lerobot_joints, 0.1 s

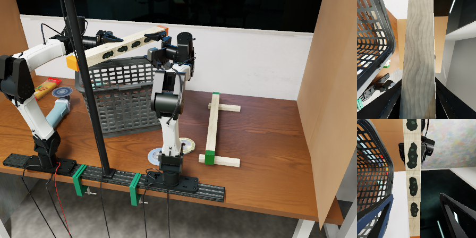R joints 0 79 62 40 -76 -67, 324 -87 428, 22 97 10, -2 -10 100, 86. L joints -15 79 79 -15 66 -77, 306 17 428, 17 -98 -10, 1 -10 100, 39. Camera -777 -413 853, 81 14 -56, 18 -98 1
{"right_j1.pos": 0.0, "right_j2.pos": 78.9, "right_j3.pos": 62.0, "right_j4.pos": 39.7, "right_j5.pos": -76.2, "right_j6.pos": -67.3, "right_grip.pos": 88, "left_j1.pos": -15.0, "left_j2.pos": 78.6, "left_j3.pos": 78.9, "left_j4.pos": -14.6, "left_j5.pos": 65.9, "left_j6.pos": -77.4, "left_grip.pos": 39}

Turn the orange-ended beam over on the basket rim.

{"right_j1.pos": 0.0, "right_j2.pos": 78.9, "right_j3.pos": 62.0, "right_j4.pos": 39.7, "right_j5.pos": -76.2, "right_j6.pos": -67.3, "right_grip.pos": 87, "left_j1.pos": -15.0, "left_j2.pos": 79.1, "left_j3.pos": 80.3, "left_j4.pos": -15.8, "left_j5.pos": 65.4, "left_j6.pos": -76.3, "left_grip.pos": 0}
